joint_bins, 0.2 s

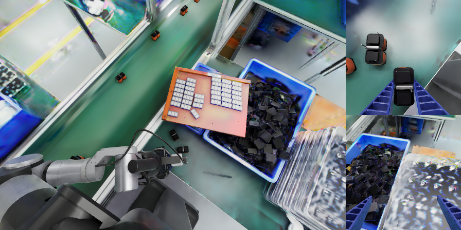R joints -19 -47 -28 -131 -60 91 -83, 443 -322 330, 79 22 -57, 26 -96 0, 103. L joints 17 52 -30 -145 24 61 89, 189 142 41, 34 -39 -86, -76 -64 -1, 30. Camera 188 134 756, 25 17 -95, 57 -82 0

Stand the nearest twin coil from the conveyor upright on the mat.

128 128 128 128 128 128 128 255 90 91 106 133 121 175 131 47
